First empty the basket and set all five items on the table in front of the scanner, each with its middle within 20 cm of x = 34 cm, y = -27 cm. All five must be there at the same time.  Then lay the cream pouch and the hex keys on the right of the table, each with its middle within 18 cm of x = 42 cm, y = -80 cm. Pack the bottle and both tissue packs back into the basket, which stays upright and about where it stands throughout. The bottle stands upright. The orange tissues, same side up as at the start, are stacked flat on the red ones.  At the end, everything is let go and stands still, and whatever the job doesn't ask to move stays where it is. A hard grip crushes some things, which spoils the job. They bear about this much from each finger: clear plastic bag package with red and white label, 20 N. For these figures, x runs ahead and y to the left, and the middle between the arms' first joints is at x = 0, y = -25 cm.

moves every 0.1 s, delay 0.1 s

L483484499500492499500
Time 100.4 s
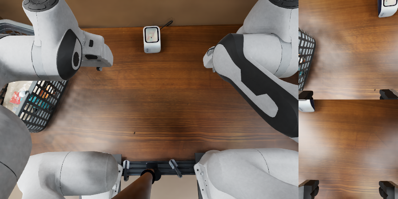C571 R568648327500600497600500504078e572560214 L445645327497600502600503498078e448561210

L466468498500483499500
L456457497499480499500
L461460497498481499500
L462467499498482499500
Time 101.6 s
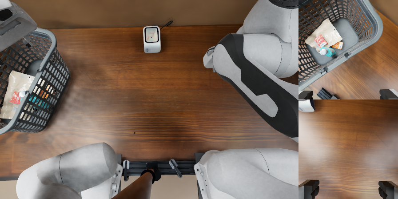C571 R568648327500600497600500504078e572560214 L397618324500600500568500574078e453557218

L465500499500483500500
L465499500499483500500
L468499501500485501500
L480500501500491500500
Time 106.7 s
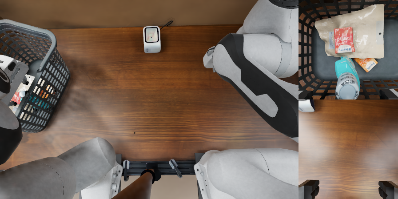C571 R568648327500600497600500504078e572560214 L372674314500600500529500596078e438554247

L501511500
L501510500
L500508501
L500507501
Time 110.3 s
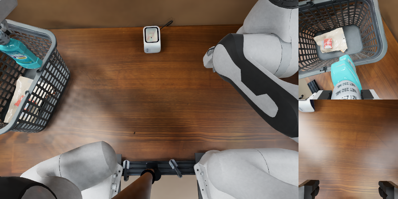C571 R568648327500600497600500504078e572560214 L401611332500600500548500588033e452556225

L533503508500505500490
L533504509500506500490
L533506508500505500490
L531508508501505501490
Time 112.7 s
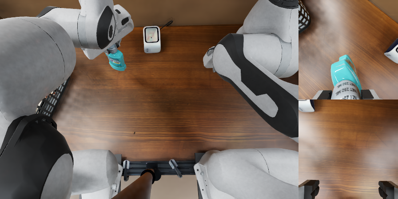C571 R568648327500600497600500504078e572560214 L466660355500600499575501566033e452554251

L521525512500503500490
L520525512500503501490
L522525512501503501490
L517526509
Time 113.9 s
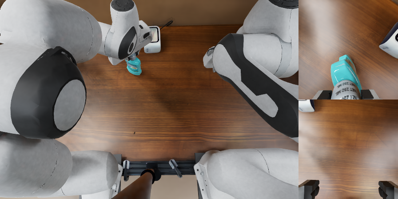C571 R568648327500600497600500504078e572560214 L479684361500600500579500561033e451560275

L500508501
L500508502
L500507502
L500504502
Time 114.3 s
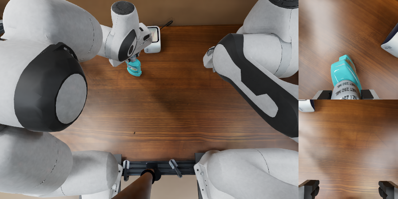C571 R568648327500600497600500504078e572560214 L479687361500600500579500561033e451560276

hold
hold
hold
hold
L500500501500500500526
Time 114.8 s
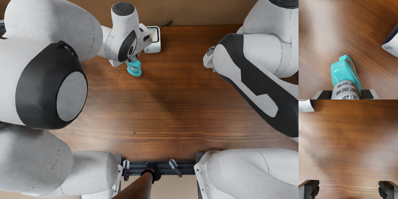C571 R568648327500600497600500504078e572560214 L480687362500600500579500561036e451560277

L500500501500500500526
L500500500500500500519
hold
hold
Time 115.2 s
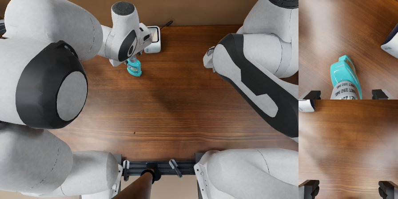C571 R568648327500600497600500504078e572560214 L480687362500600500579500561057e451560277

hold
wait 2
L499475499
L498451499
L485437493495498500500
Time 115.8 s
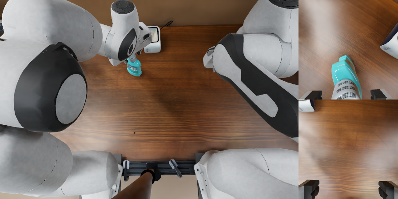C571 R568648327500600497600500504078e572560214 L478674362500600499579501562057e451558270

L474445487491496500500
L462460487489494498500
L460464486489493498500
L465472485490494499521
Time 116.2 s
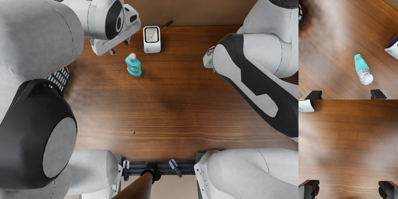C571 R568648327500600497600500504078e572560214 L464658356501599486573509568057e451555258

L471479488493496499521
L474486490494497499509
L470488490495496498500
L469488490497496498500
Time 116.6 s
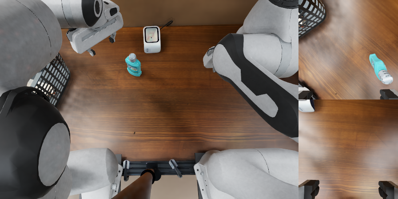C571 R568648327500600497600500504078e572560214 L450651351503597476568515572076e449554253

L470490489498496498500
L470493488499496498500
L469495489500496498500
L468497489500496498500
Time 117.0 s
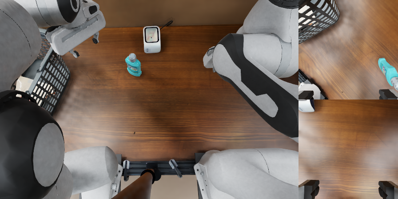C571 R568648327500600497600500504078e572560214 L438648348507597475564515576076e448553250

L469498489500496498500
L469498489500496498500
L468498489500497498500
L468499489500497498500
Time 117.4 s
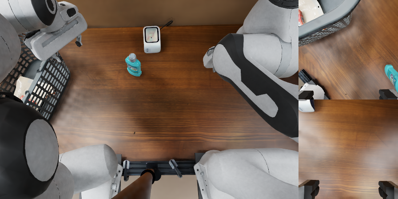C571 R568648327500600497600500504078e572560214 L424648343511596475559514580076e446553248

L468499490500496498500
L468499490500496498500
L468499490500497498500
L468499491500497499500
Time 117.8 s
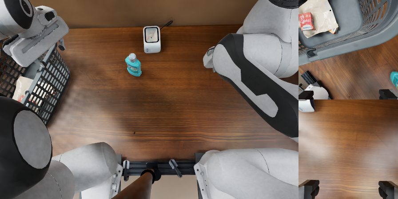C571 R568648327500600497600500504078e572560214 L408648338515596476553513584076e444553248

L468499491499497499500
L468499491499497498500
L468499492500496498500
L467500492500496498500
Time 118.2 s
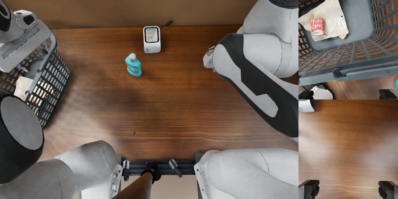C571 R568648327500600497600500504078e572560214 L394648334518595476548513587076e441554250

L468500491500497498500
L467501491500497498500
L467501491500496498500
L469505490500496498500
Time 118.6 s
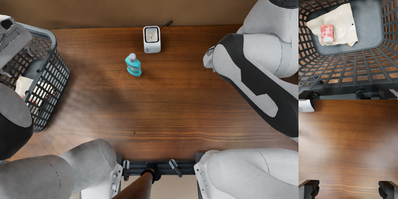C571 R568648327500600497600500504078e572560214 L381648330521595477544512589076e438554253

L471509491500496498500
L471512491500496498500
L473517492501497499500
L476522492
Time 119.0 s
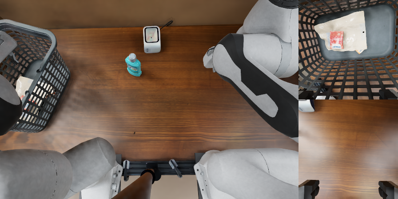C571 R568648327500600497600500504078e572560214 L369653325524595478538512592076e433555257

L480525492502499501500
L483528492
L487529492502499501500
L489531493502499501500
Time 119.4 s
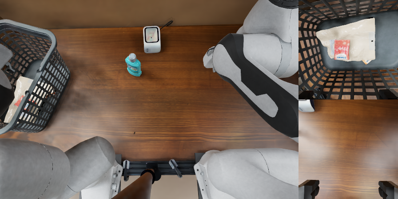C571 R568648327500600497600500504078e572560214 L361665321523595479537512592076e428557262

L489532493503499501500
L491529493
L493524495502499501500
L495519498
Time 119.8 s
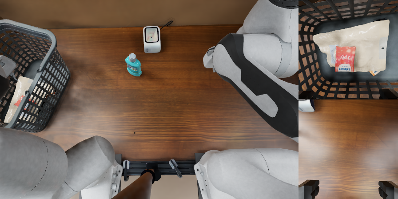C571 R568648327500600497600500504078e572560214 L357678318521596481535510593076e424560266

L498510499
L498508498
L497508499
L497511498502499500500
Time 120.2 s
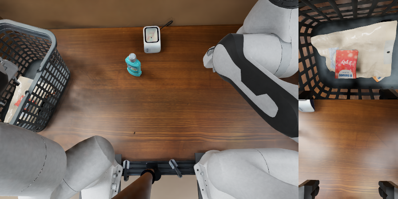C571 R568648327500600497600500504078e572560214 L356682317521596482535510593076e422561268

L497510499
L498506499
L498505500
L498507500
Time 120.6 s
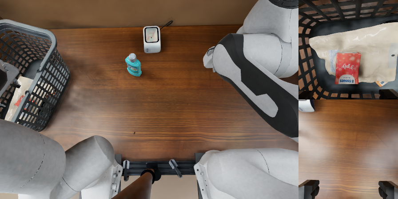C571 R568648327500600497600500504078e572560214 L355685316521596483534510594076e421562270

L498507500
L498504500
hold
hold
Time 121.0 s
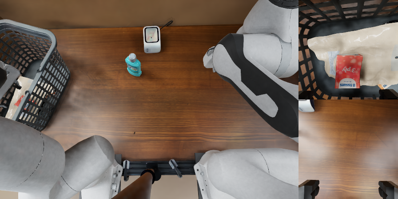C571 R568648327500600497600500504078e572560214 L354687315521596483534510594076e420562271

hold
hold
hold
hold
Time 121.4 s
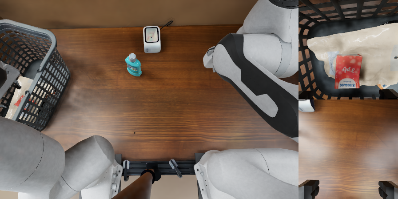C571 R568648327500600497600500504078e572560214 L354687316521596483534509594076e419563271

L503514496498504500500
L505526493496508500500
L506532492495509500500
L504522496497507500500
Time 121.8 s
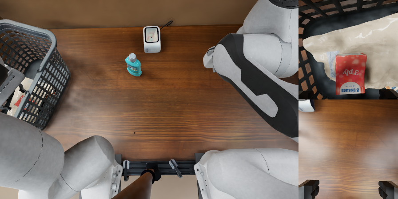C571 R568648327500600497600500504078e572560214 L356696313520595477543513590076e418565274

L501513498499503500500
L500512499
L501514500
L501512501
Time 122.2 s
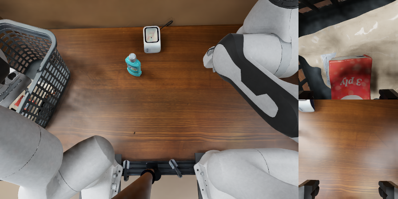C571 R568648327500600497600500504078e572560214 L356702312519595475545514588076e415567278

L500507501
L500506500
L500507500
L501508501
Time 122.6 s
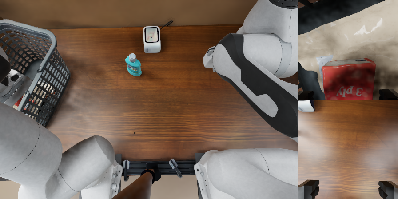C571 R568648327500600497600500504078e572560214 L356705312519595476545514588076e414569280

L500507501
L500503501500500500460
L500501500500500500460
L500500501500500500476
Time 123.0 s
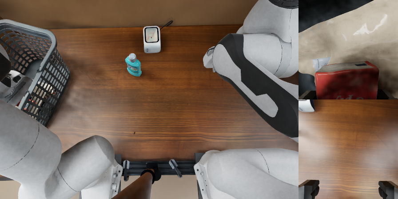C571 R568648327500600497600500504078e572560214 L356706313519595476545514588044e413570281

L500500500500500500493
L500500500500500500493
L501500500500500500493
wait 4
L504475504
L507451507500502500490
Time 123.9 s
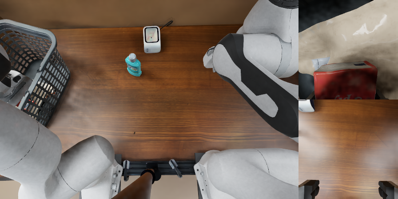C571 R568648327500600497600500504078e572560214 L357705313519595476545514588044e416568278

L510434508500503500490
L510439505500502500490
L509448505500502499490
L509446507500503499490
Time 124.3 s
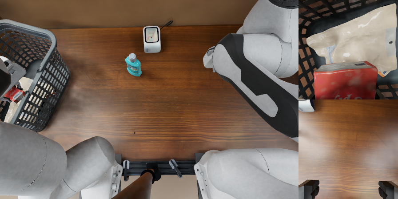C571 R568648327500600497600500504078e572560214 L361679317519595476548512587044e425559266

L509441508
L509442507499502500490
L515446506499503500490
L520447507500503500490
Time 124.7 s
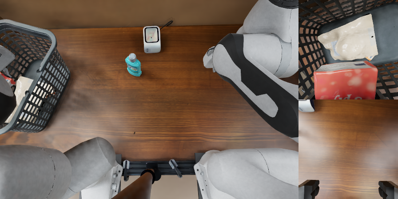C571 R568648327500600497600500504078e572560214 L365654320518595476551512585044e434555255

L532456504501508499490
L539466502502514499490
L540483500502515499490
L536492499503514499490
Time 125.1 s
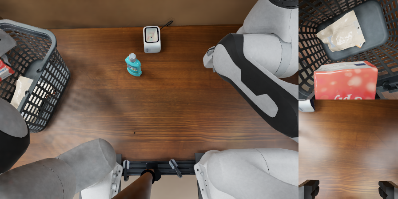C571 R568648327500600497600500504078e572560214 L381639322514596476567508573044e442553243

L533498497502513499490
L535500498503512499490
L536501499502512499490
L535505499503512499490
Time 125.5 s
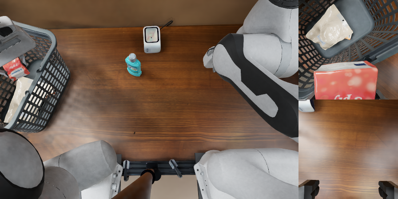C571 R568648327500600497600500504078e572560214 L394639321512596476579506562044e447554235

L534508500503512499490
L534509499503512499490
L533511499502511499490
L532514501502510498490
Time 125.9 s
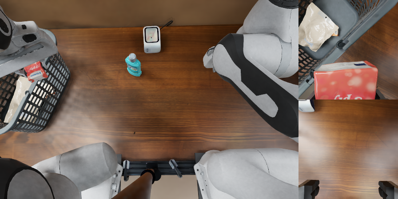C571 R568648327500600497600500504078e572560214 L408642321508597478588503547044e449554229

L532517502502510498490
L530519502502508499490
L528520501502507499490
L527521501502506499490
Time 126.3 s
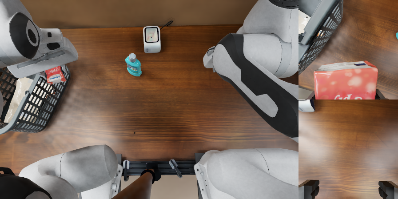C571 R568648327500600497600500504078e572560214 L421650322507597479594501535044e450555227

L526523503502506499490
L525525504502506499490
L524527504501506499490
L523527504501506499490
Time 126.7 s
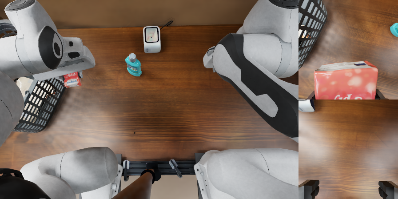C571 R568648327500600497600500504078e572560214 L431661323506598480597500526044e449554229

L523526504502506499490
L523527504502506499490
L523528503501506499490
L523528504501506499490
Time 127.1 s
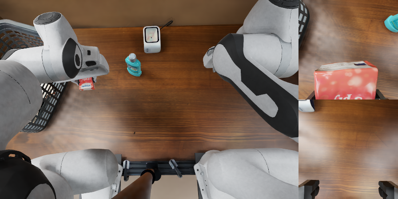C571 R568648327500600497600500504078e572560214 L440672324505598482599499517044e448554236

L522527505501506499490
L522527504501506499490
L523527504501506499490
L523527504502506499490
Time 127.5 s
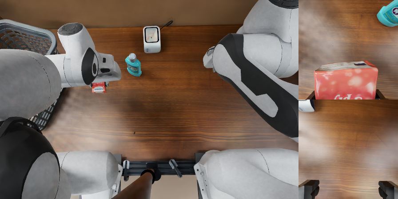C571 R568648327500600497600500504078e572560214 L451685326503598483600498506044e448554249

L523527504502505499490
L523527503501505499490
L523527504501506499490
L523527505501506499490
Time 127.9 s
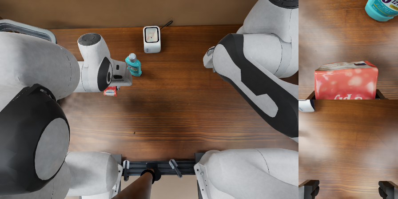C571 R568648327500600497600500504078e572560214 L460696327503599484600497497044e450556262

L522528505501506499490
L522528504501506499490
L517529504501504500490
L510528503501502500490
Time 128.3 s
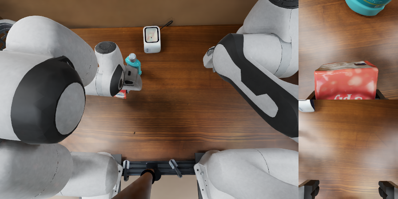C571 R568648327500600497600500504078e572560214 L468708328503599485599496490044e452560276

L506525502
L504520502500501500490
L504513502
L502511502
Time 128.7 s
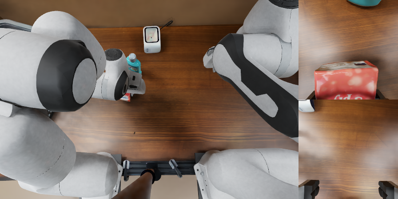C571 R568648327500600497600500504078e572560214 L470715329503599485599496489044e453565285

L500510501
L499510500
L500509501
L500508501
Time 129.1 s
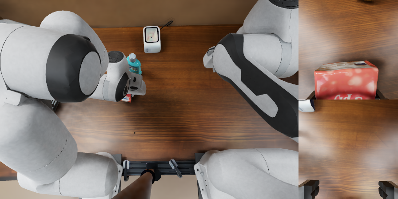C571 R568648327500600497600500504078e572560214 L470719329503599485599496489044e453567289

L500508501
L500508501
L500506501
L500503501
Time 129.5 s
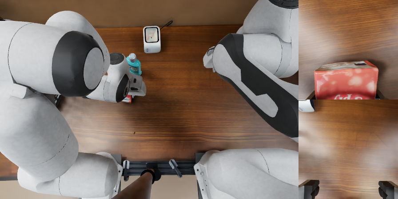C571 R568648327500600497600500504078e572560214 L470721329503599485599495489044e454569291

hold
hold
hold
L500500501500501500526
L500500500500501500526
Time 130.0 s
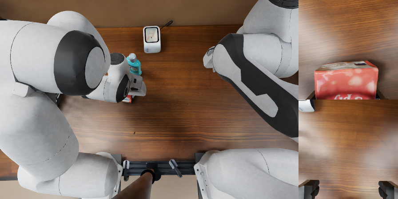C571 R568648327500600497600500504078e572560214 L470721329503599486599496489050e454569292

L499501500500500500519
hold
hold
hold
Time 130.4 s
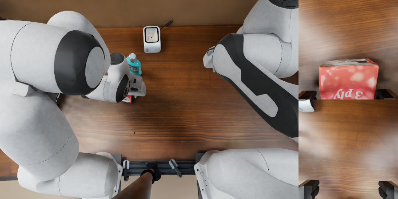C571 R568648327500600497600500504078e572560214 L470721329503599486599496489069e454568290

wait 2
L500475500
L499450500
L487435499498497501500
L477441497496493502500
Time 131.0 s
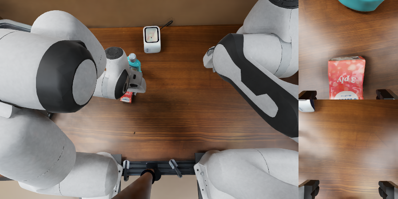C571 R568648327500600497600500504078e572560214 L468705329502599486599496491069e452561277

L466455499494491503500
L462457500493489503500
L459456500493489504508
L460456500493489504508
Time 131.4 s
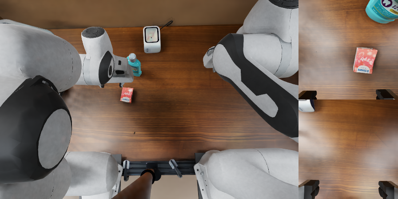C571 R568648327500600497600500504078e572560214 L453686329501597477600500506072e448554257

L461457500493489504505
L460457501493489503500
L460457500493489504500
L461457500493489504500
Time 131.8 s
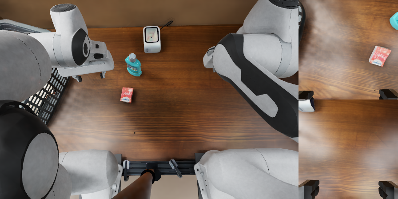C571 R568648327500600497600500504078e572560214 L436668330501595468597507523077e447553247

L459459500493488504500
L456460500493488503500
L461470499493490503500
L469479501494491503500
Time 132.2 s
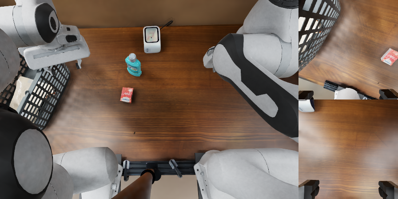C571 R568648327500600497600500504078e572560214 L418652330503591460591514539077e445553246

L473485501495492503500
L469485500497490504500
L466485499498488505500
L467489500498488506500
